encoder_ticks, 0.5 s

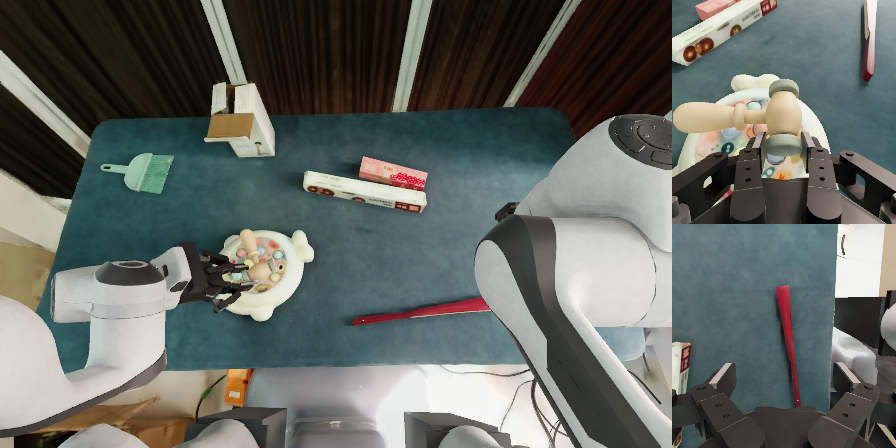R joints 0 -40 1 -154 0 113 45, 328 -248 301, -2 -1 -100, -100 -2 2, 85. L joints -29 -10 46 -165 -71 141 99, 353 228 114, 30 -64 -70, -90 -43 2, 31. Camera 150 7 871, 40 3 -92, 2 -100 -2
2049,1596,2059,293,2045,3336,2558,85,1715,1929,2571,171,1237,3648,3177,31

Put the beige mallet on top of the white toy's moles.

2049,1596,2059,293,2045,3336,2558,85,1687,2046,2586,200,1124,3586,3282,0
